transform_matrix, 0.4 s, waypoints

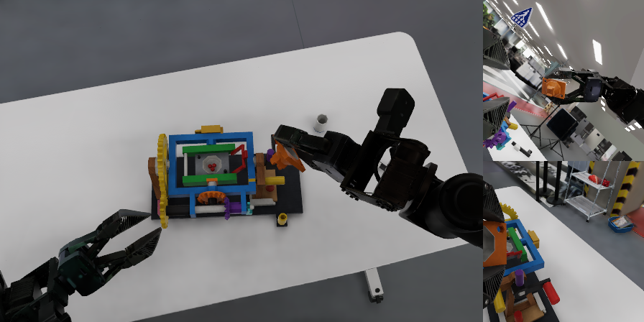R 481 -166 288, 57 47 -67, -34 -61 -72, 50. L 387 88 263, 36 -92 13, -61 -34 -72, 34. Camera 149 -28 1099, 36 -7 -93, -18 -98 0
right matrix: 0.748 -0.339 0.571 0.481 -0.637 -0.609 0.473 -0.166 0.188 -0.717 -0.671 0.288; gripper: 0.050
left matrix: -0.711 -0.605 0.359 0.387 -0.178 -0.338 -0.924 0.088 0.680 -0.721 0.132 0.263; gripper: 0.034

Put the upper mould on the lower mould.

right matrix: 0.787 -0.461 0.411 0.460 -0.605 -0.441 0.663 -0.070 -0.124 -0.770 -0.626 0.286; gripper: 0.037
left matrix: -0.764 -0.549 0.339 0.393 -0.147 -0.363 -0.920 0.063 0.628 -0.753 0.197 0.271; gripper: 0.035
